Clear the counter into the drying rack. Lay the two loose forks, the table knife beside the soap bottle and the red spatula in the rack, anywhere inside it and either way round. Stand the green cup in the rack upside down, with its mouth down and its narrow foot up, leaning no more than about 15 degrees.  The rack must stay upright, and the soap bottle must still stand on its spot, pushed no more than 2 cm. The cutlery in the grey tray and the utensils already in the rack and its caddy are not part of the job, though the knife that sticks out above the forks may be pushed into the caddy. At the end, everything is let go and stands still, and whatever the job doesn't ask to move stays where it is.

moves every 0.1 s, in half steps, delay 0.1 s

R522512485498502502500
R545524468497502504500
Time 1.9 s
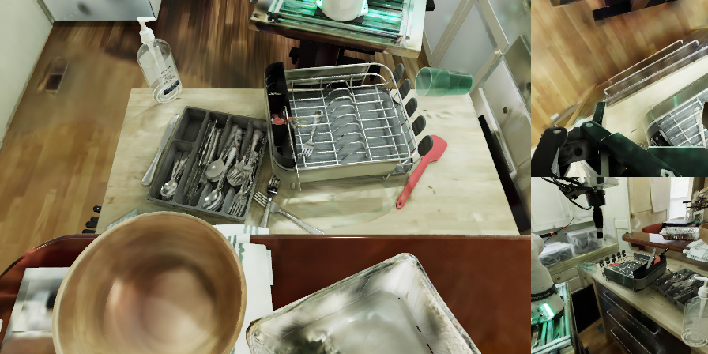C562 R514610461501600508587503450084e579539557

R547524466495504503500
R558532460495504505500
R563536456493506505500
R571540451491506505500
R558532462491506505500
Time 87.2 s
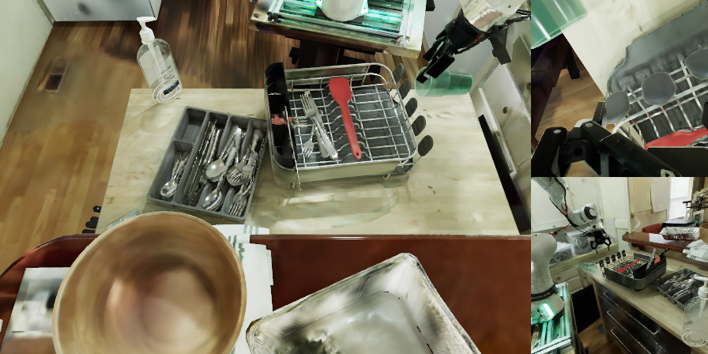C562 R600662412470595506462493408084e584536504

R552510519500484500500
R554512520500484500500
R554514518500482502500
R564518521500478502500
R550514515500482502500
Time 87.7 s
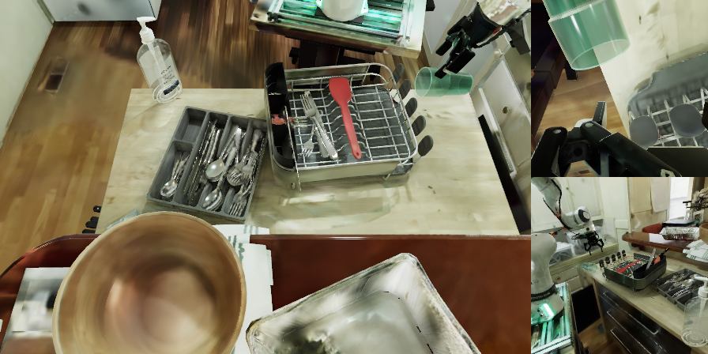C562 R614665420470595502475495403084e586535506

R550518515500480502500
R553520513499478504500
R561524514501476504500
R549522509501480506500
R552530507501480506500
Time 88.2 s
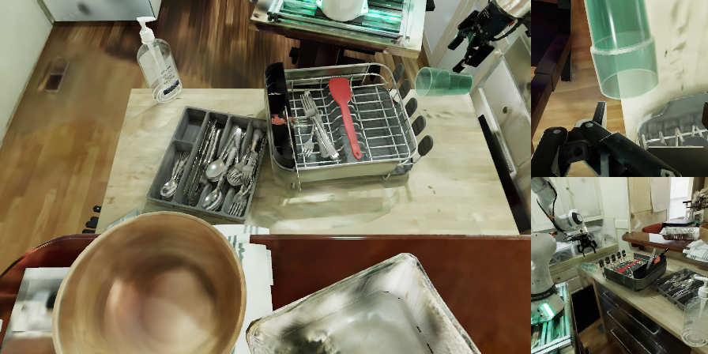C562 R626668428470595498490495401084e589536508

R555534508501480506500e564524501
R558538506501480506500e567526499
R552534501503484506500
R536540489501488504500
R521542477501494504500
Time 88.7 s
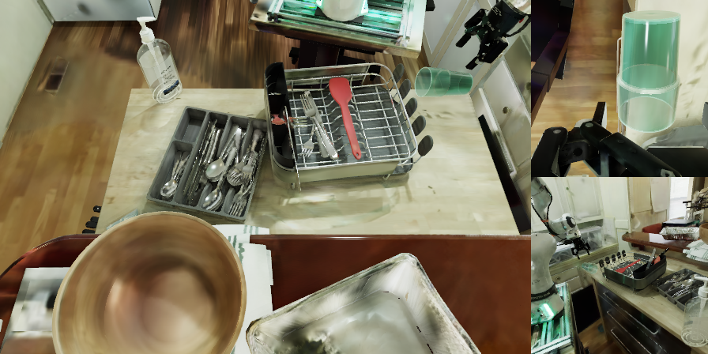C562 R636673434469595495503496400084e595538509

R510542471
R506538471
R506534471501500504500
R508530471
R508528471
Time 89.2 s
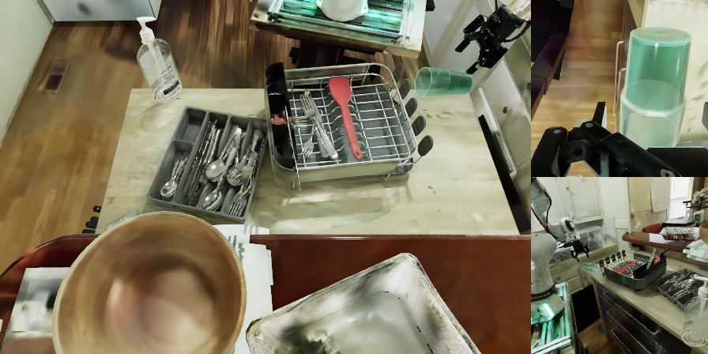C562 R639679435469595494506496400084e601540509

R506528471
R506528473502500502500
R504524472
R502518472
R502514470
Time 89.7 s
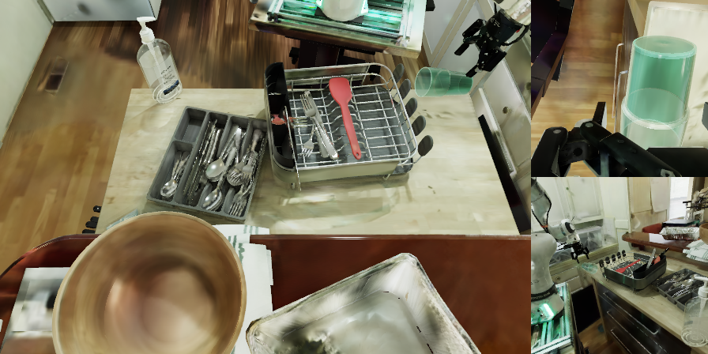C562 R640682436469595494507496400084e604542509

R500512470
R500510470
R500510474
R498508484
R499506494
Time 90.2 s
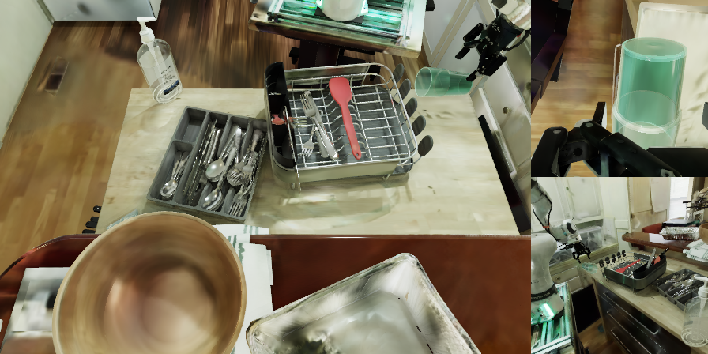C562 R640683432469595495506496400084e606543508

hold
R499498506
R499494506
R497492506
R499494506
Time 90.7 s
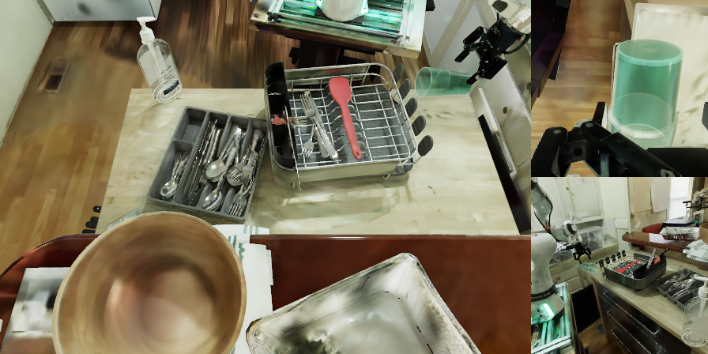C562 R640684431467594494507496400084e608544508

R499494506
R499494504
R499494504
R499494504
R499496504
R497496504
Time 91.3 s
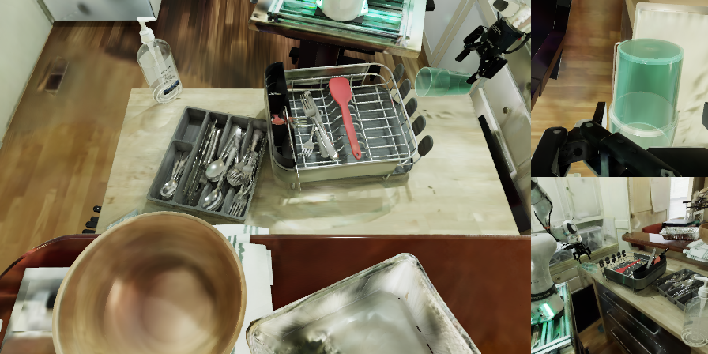C562 R640683432467594495506497400084e608544508

R497500504
R496500501
R496502501
R496502501
R496502501
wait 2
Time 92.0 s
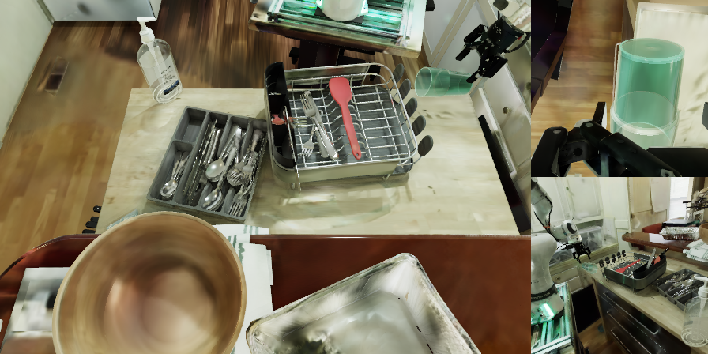C562 R640683432467594495506497400084e607544508

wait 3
R503530494
R504560488
R506574487
R504590484
R504596482
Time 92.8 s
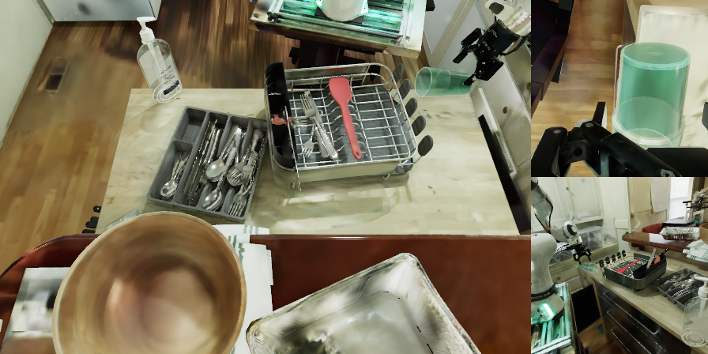C562 R640688432469595496505497400084e609546507

R504580482
R507562481498500502500
R511540481498500502460
R515526482500500500460
R514520484500500500460
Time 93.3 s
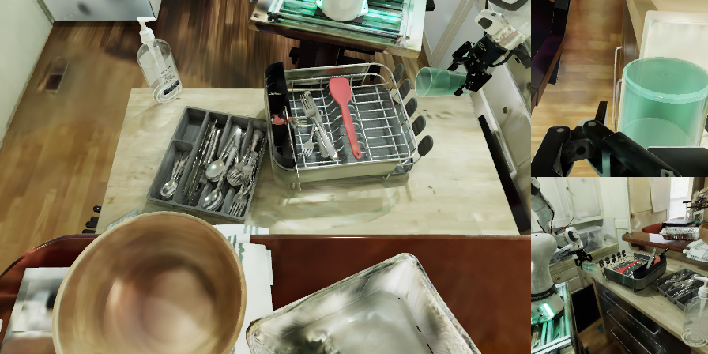C562 R639697432467594495505496400077e616551505

R514518486500500500460
R512518486500498500460
R512518486500498500460
R510518487
R505518491
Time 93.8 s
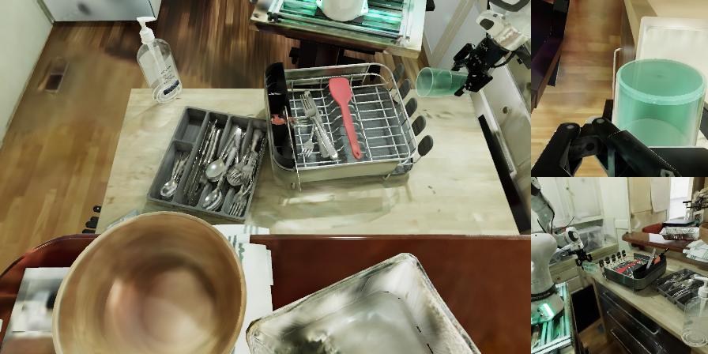C562 R640697431468595495505496400071e616551505

R503518494
R500518498
R492486501
R483454506502500502490
R469412502511494495490
R458370500521490491490
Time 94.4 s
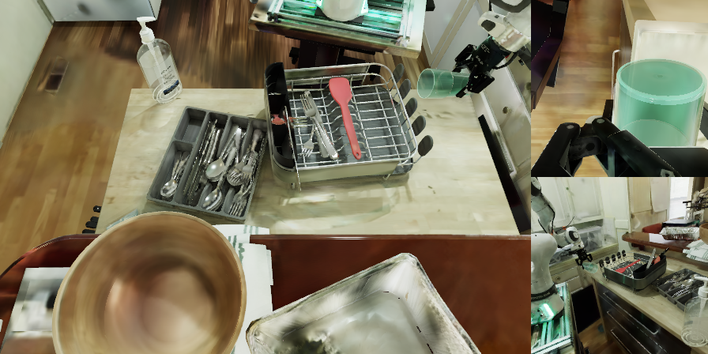C562 R640696430468595495506497400071e613550504

R448340499533484482490
R457366506527488483490
R451366507531486478490
R446368513534482476490
R440364514540478475490
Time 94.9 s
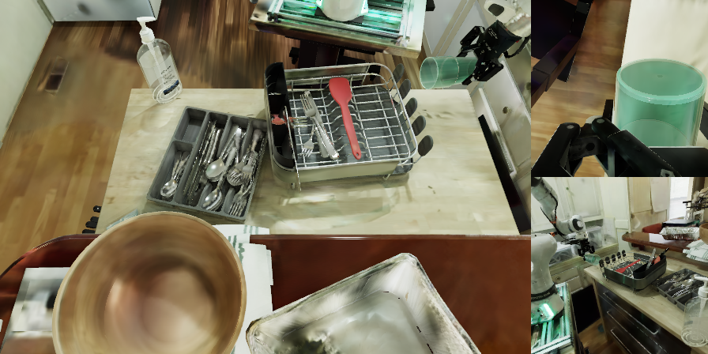C562 R633675426477597509515512402071e598541503

R456394514529486480490
R473428517518492484490
R489462523511496491490
R496484528508498497490
R496492526506498501490
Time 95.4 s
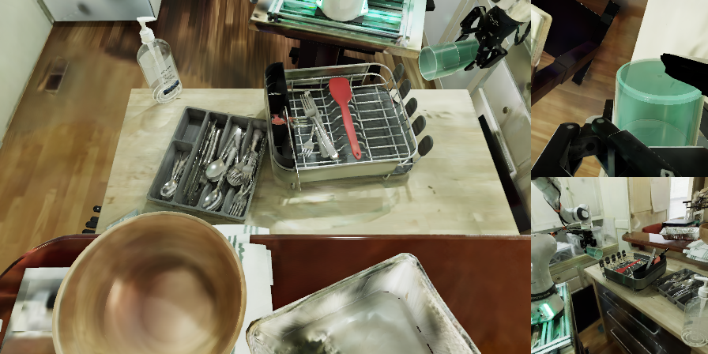C562 R628662425485597518523521405071e587536503

R495492523
R495492520
R494492513
R493492507
R493494505
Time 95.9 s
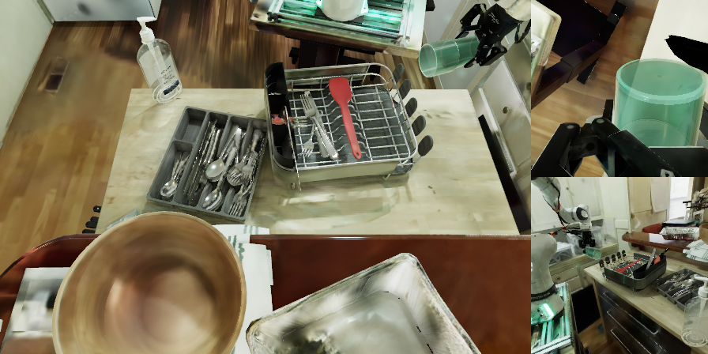C562 R628662427484597520523524406071e587536504

R494496503
R496498501
hold
hold
hold
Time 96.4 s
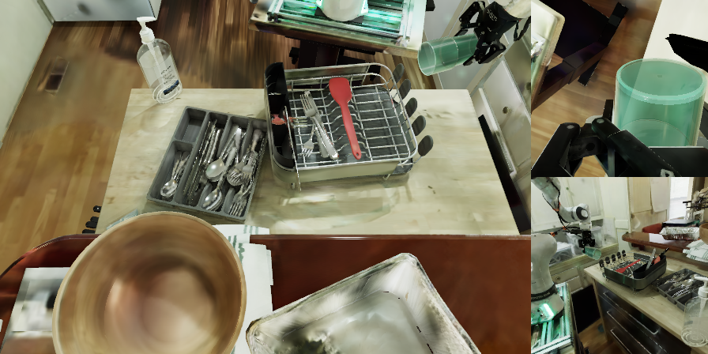C562 R627661428485597521523524406071e585536504

hold
hold
hold
hold
hold
